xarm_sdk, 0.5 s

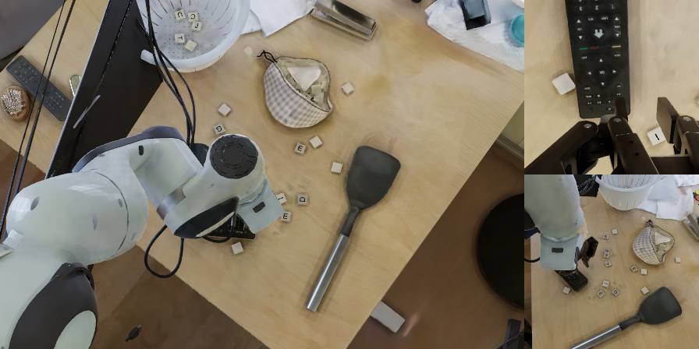R 423 -257 75, 2 -1 -100, 99 -14 2, 31. Camera 123 -298 1421, 26 0 -97, 0 -100 0
arm.set_servo_cartesian([423.5, -256.8, 75.4, 178.9, 0.4, 82.1])
arm.set_gripper_position(303)

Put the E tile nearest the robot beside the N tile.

arm.set_servo_cartesian([412.0, -343.5, 40.9, 180.2, -0.1, 80.9])
arm.set_gripper_position(307)
